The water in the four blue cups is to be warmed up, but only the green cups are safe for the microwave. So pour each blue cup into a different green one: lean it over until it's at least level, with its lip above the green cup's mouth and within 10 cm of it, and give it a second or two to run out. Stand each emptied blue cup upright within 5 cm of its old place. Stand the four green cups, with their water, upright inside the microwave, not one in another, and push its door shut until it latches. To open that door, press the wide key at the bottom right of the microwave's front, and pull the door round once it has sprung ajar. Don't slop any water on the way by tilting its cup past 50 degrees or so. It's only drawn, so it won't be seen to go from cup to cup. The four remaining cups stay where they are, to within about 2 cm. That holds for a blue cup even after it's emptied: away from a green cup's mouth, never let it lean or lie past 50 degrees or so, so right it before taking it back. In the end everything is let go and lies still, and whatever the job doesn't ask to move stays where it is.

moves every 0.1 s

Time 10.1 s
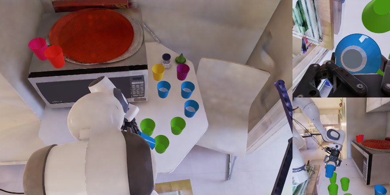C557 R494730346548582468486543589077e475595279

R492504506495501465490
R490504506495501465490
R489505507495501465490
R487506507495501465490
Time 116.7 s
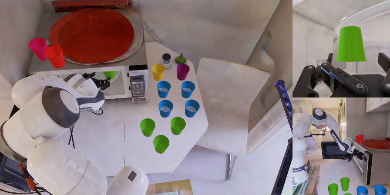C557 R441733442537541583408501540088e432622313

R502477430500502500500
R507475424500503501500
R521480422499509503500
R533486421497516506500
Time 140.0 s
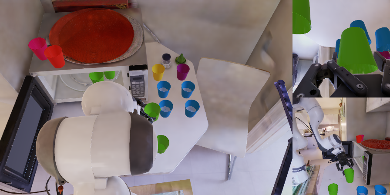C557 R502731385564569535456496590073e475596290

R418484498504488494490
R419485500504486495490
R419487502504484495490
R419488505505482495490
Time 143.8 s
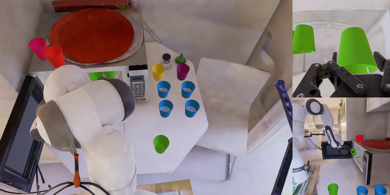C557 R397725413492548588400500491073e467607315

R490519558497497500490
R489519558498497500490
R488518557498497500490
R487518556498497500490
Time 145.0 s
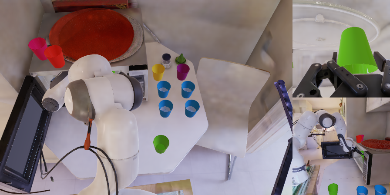C557 R394735445491551585401499490073e470627338

R492501500
R494501500
R496501500
hold
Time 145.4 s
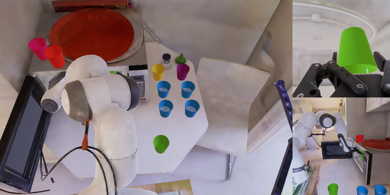C557 R392735445490550586401501487073e468627338

hold
hold
hold
hold
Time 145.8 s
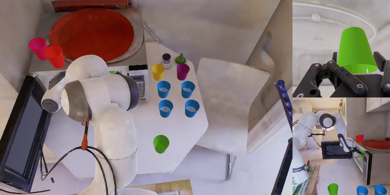C557 R392735446490550586401501488073e468627338

hold
hold
R501500499499500500515
R501500499499500500515
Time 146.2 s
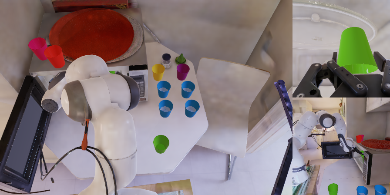C557 R392735446489550586401500488073e468627338

R501500499499500500515
R501499500500500500509
hold
hold
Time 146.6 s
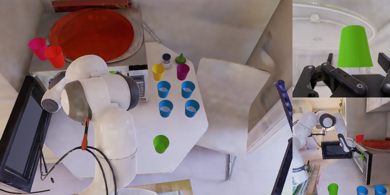C557 R392735445489550586401500487088e468627338

hold
hold
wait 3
R502497488
R505495478
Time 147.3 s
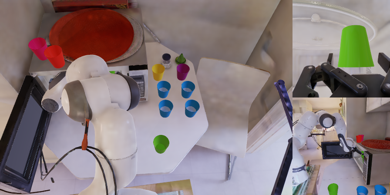C557 R392735446489550586401500488088e468627338

R508492465
R512487455
R517480445
R522475438
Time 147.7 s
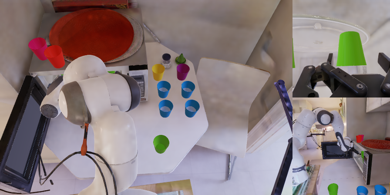C557 R392734434487552584401498486088e469621332

R531471431502505499500
R539468427503508499500
R552471431502517499500
R563474436502526500500
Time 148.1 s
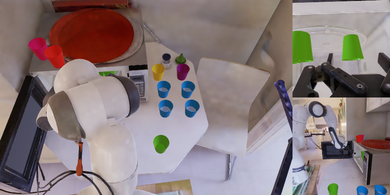C557 R399729416492554584400496493088e469609319

R568479447501532500500
R569484456501535501500
R567487464501537501500
R565490467501537501500
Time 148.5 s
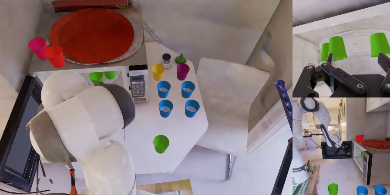C557 R416726405517557580404493526088e467602305

R562492468500537501500
R560493467500537502500
R561495465499537502500
R563496463498536502500
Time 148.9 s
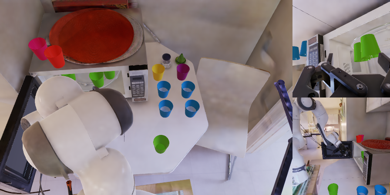C557 R430726398539560570417491555088e466600300

R568499460498536502500
R573501458497536502500
R580505455496536502500
R585507453495536503500
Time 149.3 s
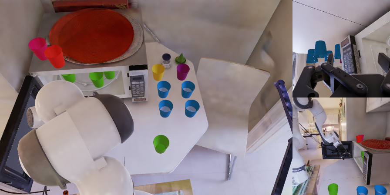C557 R451728387559566547444491583088e467598295

R587510450495534503500
R587512449495532504500
R585516447495529505500
R582519447495527506500
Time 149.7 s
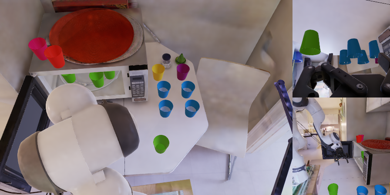C557 R473732376567570526470493595088e469597290

R580521447495524507500
R578523448495522507500
R569522451495519507500
R562520456495516506500
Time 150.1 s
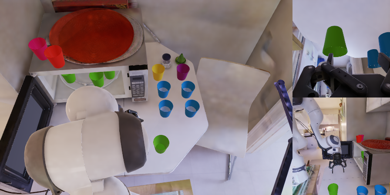C557 R499739362565576505496497600088e473596288

R547515466496511504500
R537511474497507503500
R522507482497503502500
R512504488
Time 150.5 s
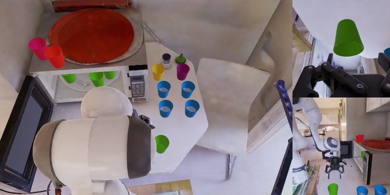C557 R509743356563578498506498600088e475596288

R506502491
R504501493
R504501493
R504501493
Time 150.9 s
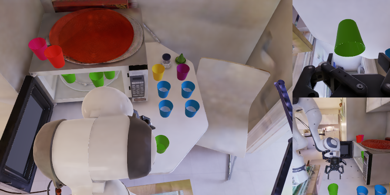C557 R509743356562578498506498600088e475596288

R504500494
R503500496
R502499498
R501498499
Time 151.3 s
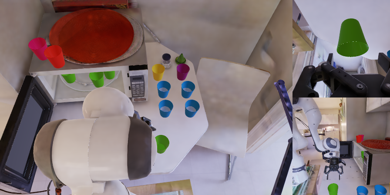C557 R510743354562578497505501600088e476596288

hold
hold
hold
hold
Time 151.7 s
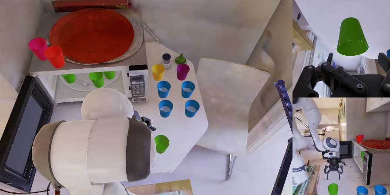C557 R510743354563578497504500600088e475596287

hold
hold
R500511500
R501521500
R502532500
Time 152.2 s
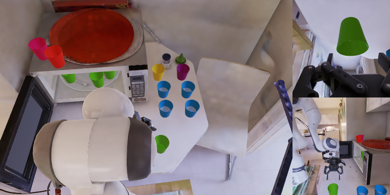C557 R510743354563578498503500600088e476596288

R502542499
R507540500500503501500
R512534504500504501500
R517526506501504501500
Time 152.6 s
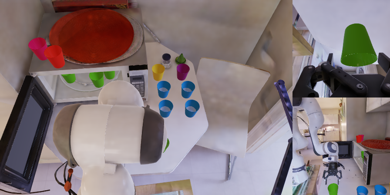C557 R513752352563577497503501600088e481599297

R520521508501503501500
R514516507
R507512507
R501509507502502500460
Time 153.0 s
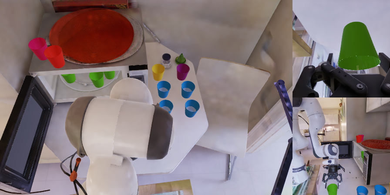C557 R518755352563578496504502600086e485600301

R498507508502502500460
R498506507502502500460
R498507507502502500460
R498507506502501500460
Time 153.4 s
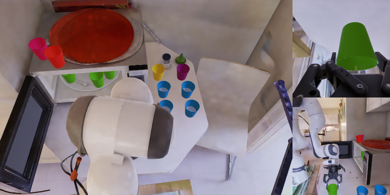C557 R518755353563578497504501600076e485600301

R498507504501501500460
R497507503
R497507502
R497507501
R497507501
R495493501
R494479501
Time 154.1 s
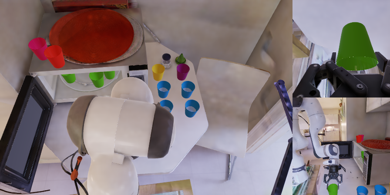C557 R518755353563578498504499600076e486600302

R490457502500499500490
R488436504500497500490
R470431512501488498490
R453433516502480496490
